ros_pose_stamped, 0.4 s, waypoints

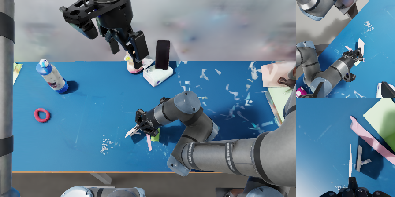R 309 114 68, 3 58 -81, -67 -59 -45, 2. L 327 119 492, -15 -12 -98, 70 69 -19, 88. Camera -19 59 913, 49 1 -87, 1 -100 -1
right_pose: {position: {x: 0.3090, y: 0.1142, z: 0.0680}, orientation: {x: -0.888, y: 0.345, z: 0.098, w: 0.289}}
right_gripper: {position: 0.0016}
left_pose: {position: {x: 0.3270, y: 0.1191, z: 0.4924}, orientation: {x: -0.387, y: -0.917, z: 0.084, w: 0.048}}
left_gripper: {position: 0.0876}

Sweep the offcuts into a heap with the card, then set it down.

right_pose: {position: {x: 0.3093, y: 0.1146, z: 0.0705}, orientation: {x: -0.888, y: 0.340, z: 0.100, w: 0.294}}
right_gripper: {position: 0.0002}
left_pose: {position: {x: 0.3271, y: 0.1190, z: 0.4923}, orientation: {x: -0.386, y: -0.917, z: 0.085, w: 0.048}}
